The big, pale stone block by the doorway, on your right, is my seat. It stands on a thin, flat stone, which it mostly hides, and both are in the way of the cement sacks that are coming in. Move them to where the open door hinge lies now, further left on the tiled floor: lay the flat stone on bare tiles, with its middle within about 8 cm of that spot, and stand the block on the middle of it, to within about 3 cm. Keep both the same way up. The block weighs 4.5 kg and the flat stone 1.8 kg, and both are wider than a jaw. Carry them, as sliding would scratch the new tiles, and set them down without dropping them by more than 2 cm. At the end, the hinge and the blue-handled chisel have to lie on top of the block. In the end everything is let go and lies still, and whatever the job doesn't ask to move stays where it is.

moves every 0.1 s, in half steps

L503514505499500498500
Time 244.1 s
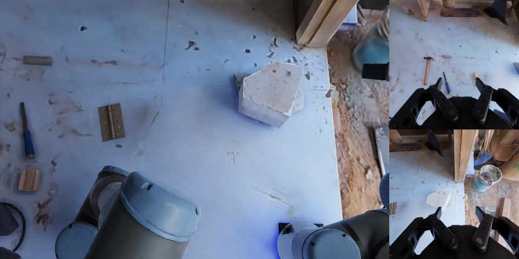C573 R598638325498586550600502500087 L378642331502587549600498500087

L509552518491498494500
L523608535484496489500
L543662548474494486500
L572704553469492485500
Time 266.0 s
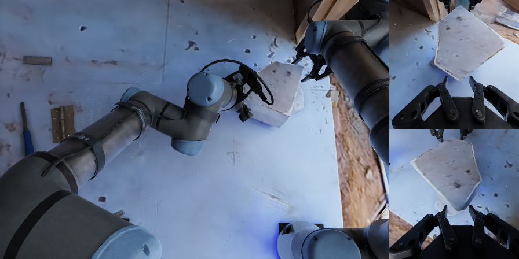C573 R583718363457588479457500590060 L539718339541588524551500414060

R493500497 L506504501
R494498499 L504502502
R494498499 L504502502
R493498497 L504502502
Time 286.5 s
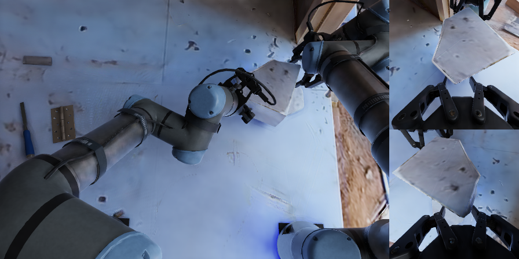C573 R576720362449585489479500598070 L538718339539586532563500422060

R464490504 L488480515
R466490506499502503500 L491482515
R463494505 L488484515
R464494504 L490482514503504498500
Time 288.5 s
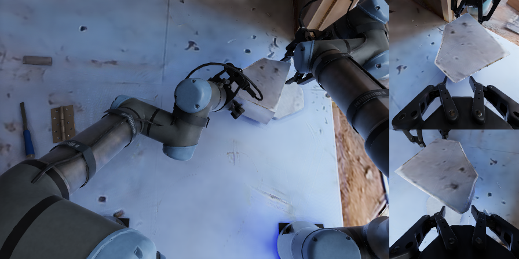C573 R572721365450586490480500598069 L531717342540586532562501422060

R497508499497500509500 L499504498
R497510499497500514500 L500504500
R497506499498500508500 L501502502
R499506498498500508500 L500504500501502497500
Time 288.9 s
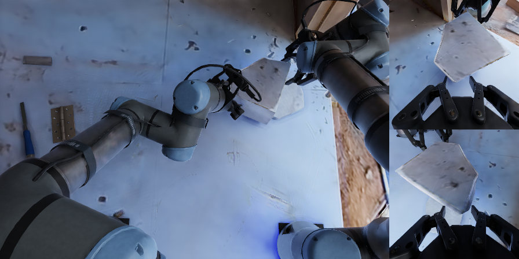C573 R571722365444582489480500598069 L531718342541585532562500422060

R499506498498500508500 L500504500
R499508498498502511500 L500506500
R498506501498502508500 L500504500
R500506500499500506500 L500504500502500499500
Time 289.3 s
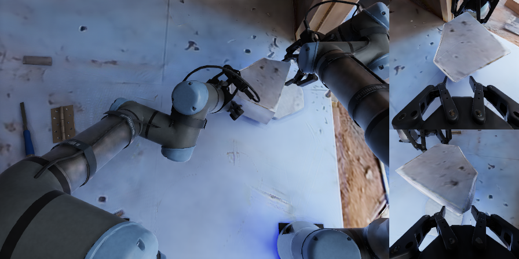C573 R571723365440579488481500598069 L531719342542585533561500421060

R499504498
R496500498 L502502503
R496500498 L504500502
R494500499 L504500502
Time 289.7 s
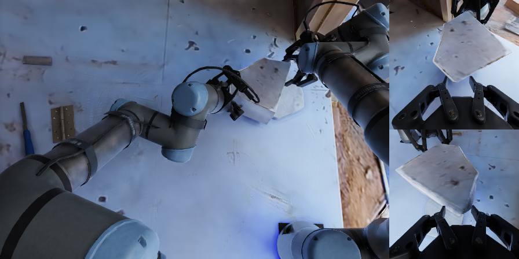C573 R571723364439579488481500598069 L531719342542584533561500421060

R496500498 L504498502
R496498498 L502498503
R496498498499500503500 L504496502
R496496500 L503496501
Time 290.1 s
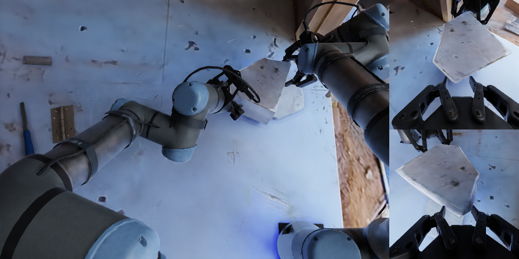C573 R570723364439578488481500598070 L532719342542584533561500421060

R496496500 L504494502
L504494502501502497500
R496498500 L504492502
R496496500 L507492503
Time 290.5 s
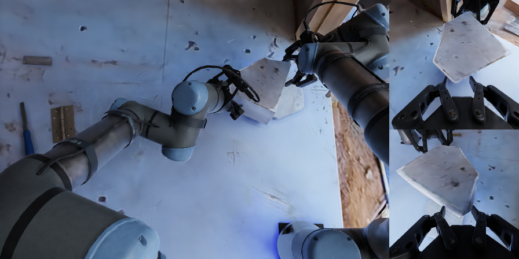C573 R570723364439578488481501598070 L532719342543584533561500421060

R494496499 L507490503
R493496500 L507490503
R493496500 L507490503
R493496500 L507490503
R493496500 L507490503
R493496500 L506490501
R493496500 L506490501
R493496500 L506490501
R493496500 L507490503
R493496500 L507490503
R493496500 L507490503
R493496500 L507490503
R494496499 L505490504503500498500
R494496499 L505490504
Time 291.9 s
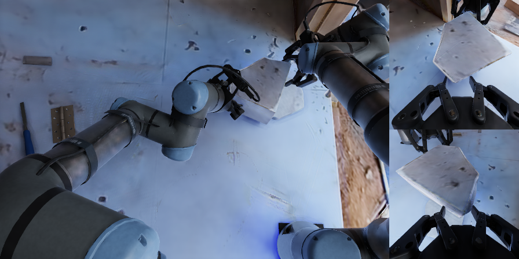C573 R570723364439578488481501598070 L532719342543584533561500421060

R494496499 L505490504
R494496499 L507492503
R493494500501498502500 L507492503503498498500
R493494500 L507492503
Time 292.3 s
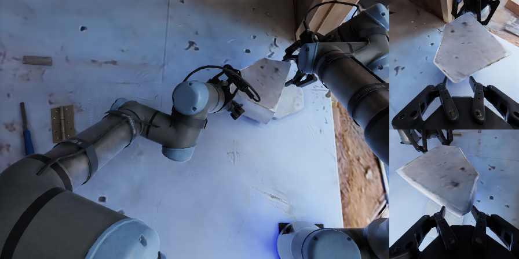C573 R570723364439578488481501598070 L532719342543584533562500421060

R493494500 L505492504
R492494498 L505492504
R492494498 L505492504
R492494498 L505492504
R492494498 L505492504
R492494498 L505492504
R492494498 L505492504
R492494498 L505492504
R492494498 L505492504
R492494498 L505492504
R492494498 L505492504
R492494498 L505492504
R490494499 L505490504
R490492499 L505490504
R490492499 L506488506
R490490499 L506486506
R490490499500498504500 L506486506
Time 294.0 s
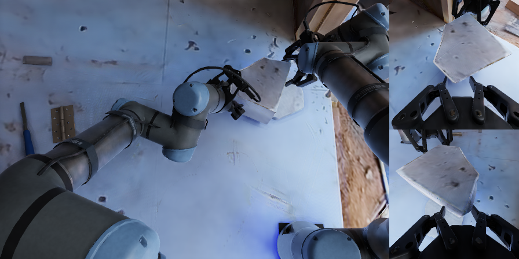C573 R570723364439578487480500598070 L532719342542584534562500422060

R490490499 L506484506505502497500
R491488501 L506482506
R491488501 L506480506
R493486500 L508478505
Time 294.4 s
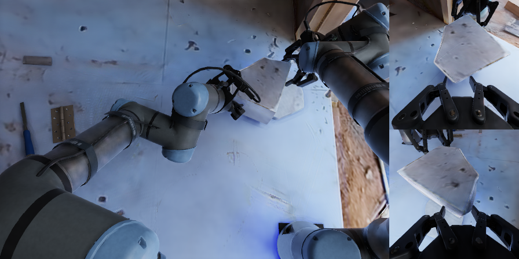C573 R570723364438578487480500598070 L532718342543583534562500422060

R490484499 L507480503
R490480495 L507484500
R490484492 L509484499
R490480488 L512482497
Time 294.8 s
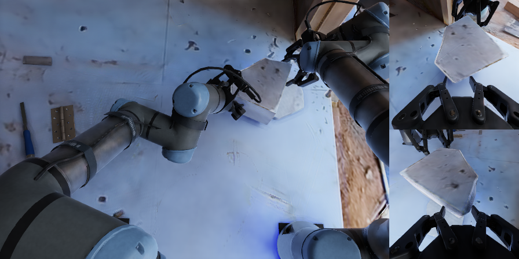C573 R571722364438578487480500598070 L532717342543584535562501422060

R494490487 L512486492
R493484481 L515484490
R493488490 L512486492
R493486478 L517484494
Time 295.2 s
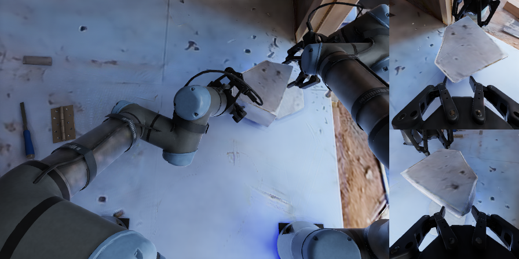C573 R571721362438578487480500598070 L533717340543584535562501422060

R500500500500500500500 L500500500500500500500
R500500500 L500500500
R507506510 L499498498
R503504505 L494502499
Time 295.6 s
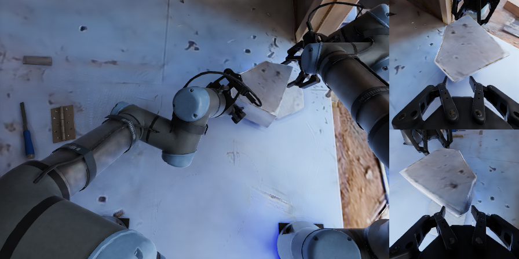C573 R572721362438578487480500598070 L532718339543584535562501422060

hold
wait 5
L500502500
L503502501
L503504501
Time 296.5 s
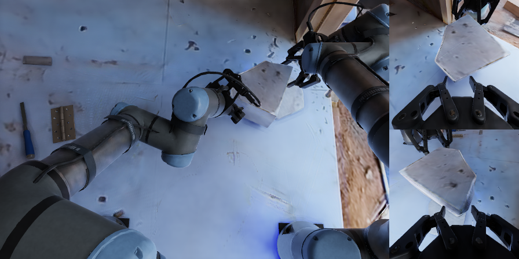C573 R572721362438578487480500598070 L532718340543584535562501422060

L503504501
L501504502
L501504502
R499500498 L502504503
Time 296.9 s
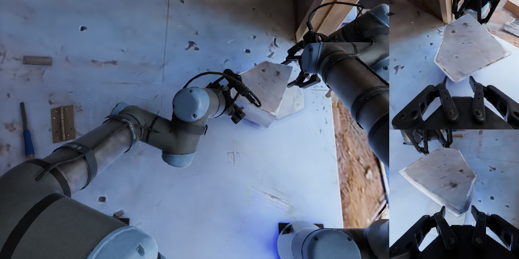C573 R572721362438578487480500598070 L532719340543584535562501422060

L504504502
hold
hold
hold
hold
R498500501
hold
R500500500 L500500500
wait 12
R500502500 L499500498
R501506502
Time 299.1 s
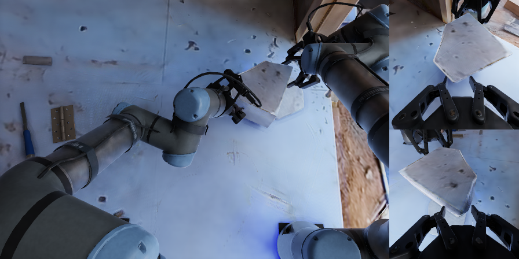C573 R572722362438578487480500598070 L532719340543584535562501422060

R501506502 L497500499
R500506500499502503500 L497500499502502496500
R500506496499502506500 L497502499503502493500
R500508496497502507500 L500504500505504492500
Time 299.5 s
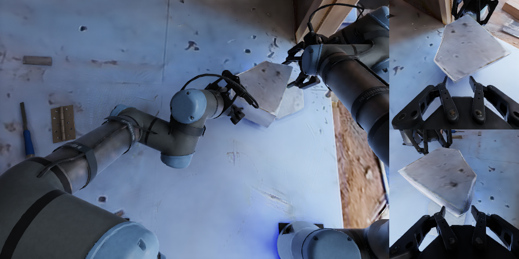C573 R572722362437577488481499598070 L532719340545582535562500421060

R500508496497502507500 L500506500505502492500
R500506496497504507500 L500504500506502494500
R498504497 L500504500
R498504497 L501502502
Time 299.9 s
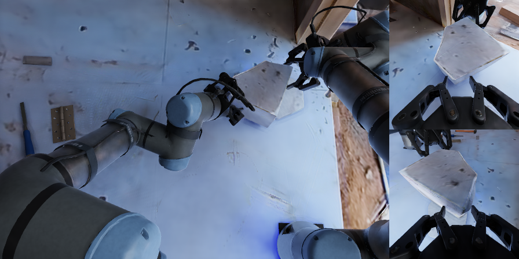C573 R572723362434574489482500598070 L532720340548579537561500421060

R497504499 L501502502
R496504498 L501500502
R496502498 L503500501
R496504498
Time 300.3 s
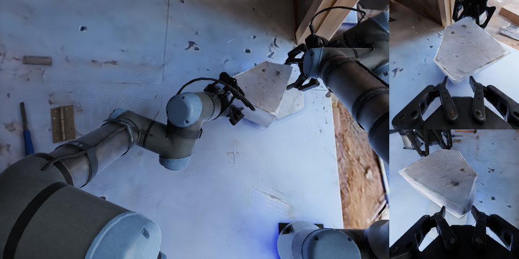C573 R571723361434574488483500598070 L533719340548579537561500421060

R497502499 L503500501
L503500501
R497500499 L504498502
R494500499498498501500 L504496502501502497500
R494498499 L504494502
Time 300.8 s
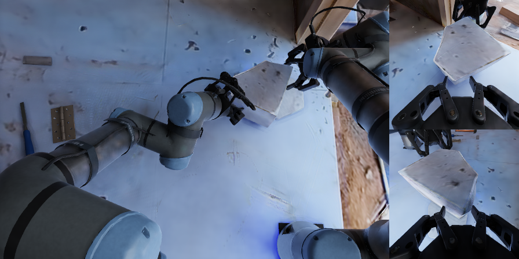C573 R571723361434574488482500598070 L533720340548579537561500421060

R494498499 L504494502
R494498499 L506494501
R493498500 L506492501
R493498500 L506492501
R493498500 L506492501
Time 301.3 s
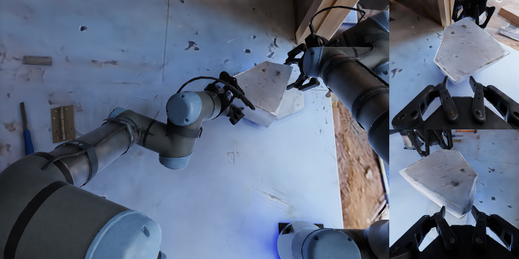C573 R571723361434574488482500598070 L533720340549579537560500420060

R493498500 L504492502
R493498500 L504492502
R493498500 L506492501
R493498500 L506492501
R493498500 L506492501
R493498500 L506492501
R493498500 L506492501
R493498500 L506492501
R492498498 L505492504
R492496498 L505490504
R492496498499500503500 L505488504503500498500
R492494498 L507486503
R492494498 L508484505505500497500
R492492498 L508482505505502497500
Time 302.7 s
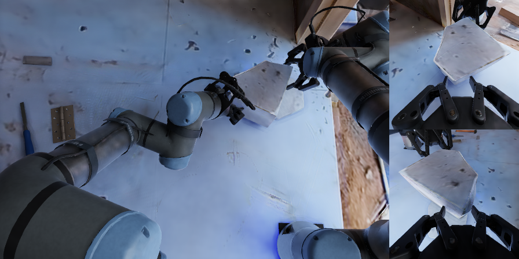C573 R571723361434574488482500598070 L533719340548579537561500421060

R492490498 L508480505505502497500
R493488500 L508480505
R493486500 L508478505
R493484500 L508478505
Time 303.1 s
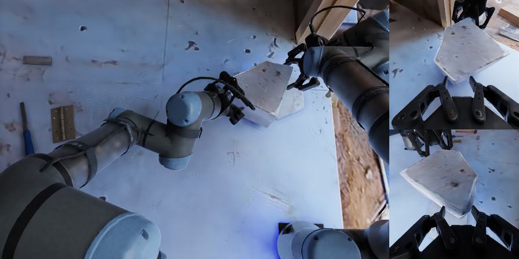C573 R571722361434574487482501598070 L533719340549579537561500420060

R491486501 L508478505
R492488503 L507480507
R492490503 L510476508505502497500
R496492500 L512476507
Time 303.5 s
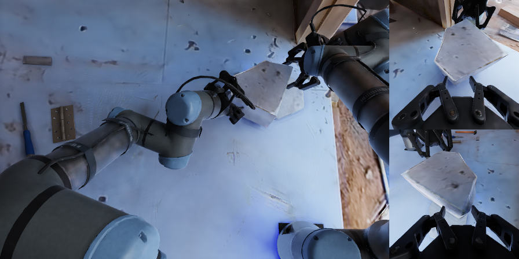C573 R571721361434574488482500598070 L532718340549579537561500420060

R493494500 L509484503
R496496500 L512480507505502497500
R496496500 L513478506505502497500
R496496500 L513480506
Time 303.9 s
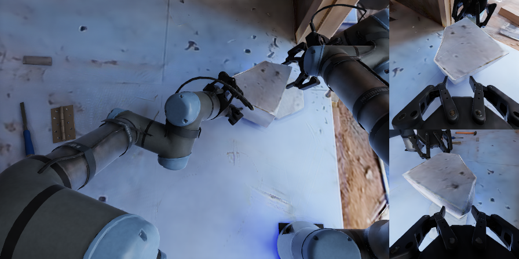C573 R571721361433574488482500598070 L532719340548579537561500420060

R497498502 L515478512505502497500
R492496503 L510486508
R492498505 L513482513
R489498505 L507486510
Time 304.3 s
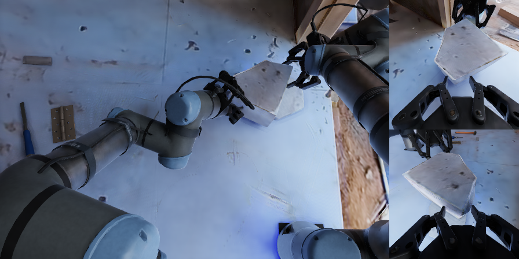C573 R571721362434574488482500598070 L532718341549579537560500420060

R488498508 L508484516
R500500500500500500500 L500500500500500500500
R500500500 L500500500
R513504499 L497504492
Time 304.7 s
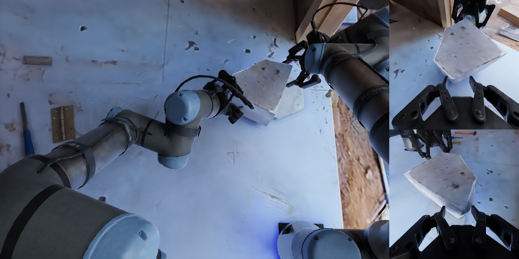C573 R571721362433574488482500598070 L532718341549579537560500420060

R510504501
R508502502
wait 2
R498504501 L499500503
R497508499 L499502503
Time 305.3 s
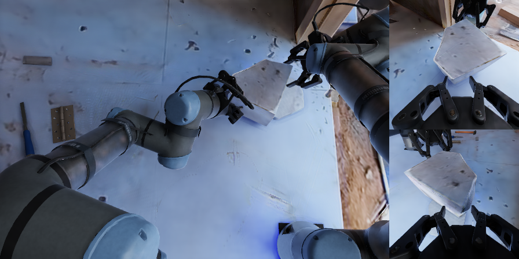C573 R572721363434574488482500598070 L532718341549579537560500420060

R496510500 L498504504500502500500
R497510499500502500500 L499504503
R496508500 L498504504
R497508499 L499506503498502501500
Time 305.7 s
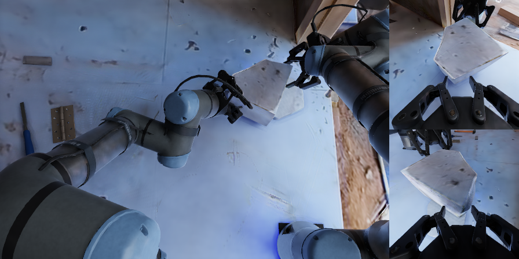C573 R572722363434574489483500599070 L532719341549579537559500420060

R497506499 L500504504
R497506499 L499504503
R497504499
R496504498 L501502502
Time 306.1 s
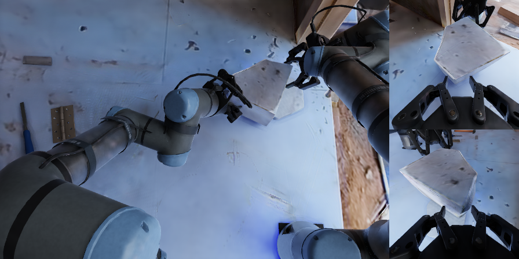C573 R572723363434574489483500599070 L531720342549579536559500419060

R496502498
R496502498 L504500502
R494500499
R496500498
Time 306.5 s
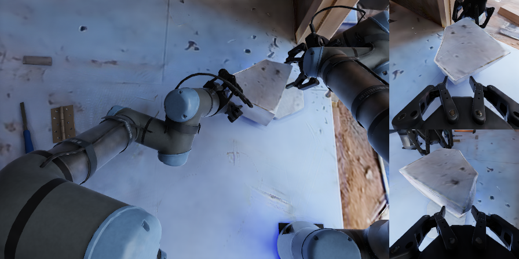C573 R571724362434574489483500599070 L532719342549579536559500419060

R496500498 L503500501
R497498499498502501500
R497498499 L503498501
R494496499 L503496501
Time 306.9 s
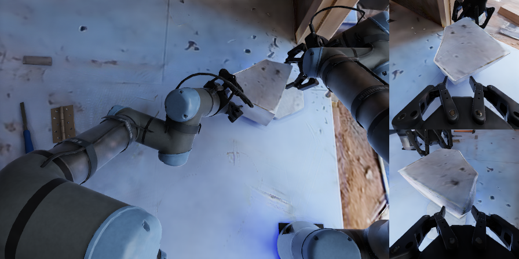C573 R571724362433574489484500599070 L532720342549580536559500419060

R494496499 L503496501
R494496499 L504494502502502499500
R494494499 L504494502
R493494500 L504492502
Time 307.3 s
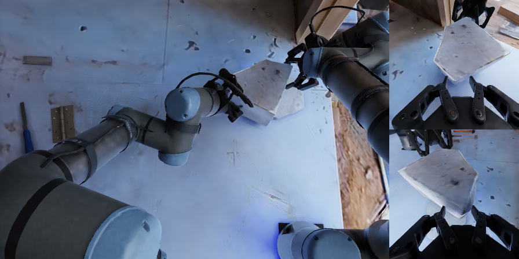C573 R571724362433574489484501599070 L532720342549580536559500419060

R493494500 L506492501
R493494500 L506492501
R493494500 L506492501
R493494500 L506492501
R493494500 L506492501
R493494500 L506492501
R493494500 L506492501
R493494500 L506492501
R493494500 L506492501
R493494500 L506492501
R493494500 L506492501
R493494500 L507490503502500496500
R492494498 L507488503
R492492498500498504500 L508486505
R492492498 L508486505505502497500
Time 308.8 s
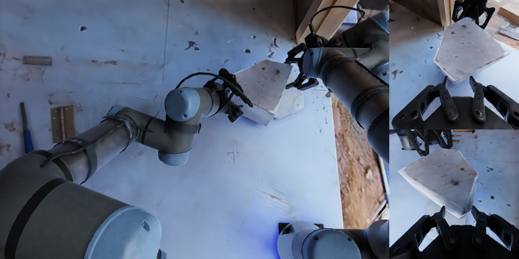C573 R571724362434574489484501599070 L532719342549579536559500419060

R490490499 L508484505505502497500
R490492499 L509482506505502497500
R490490499 L509482506
R491488501 L508480505
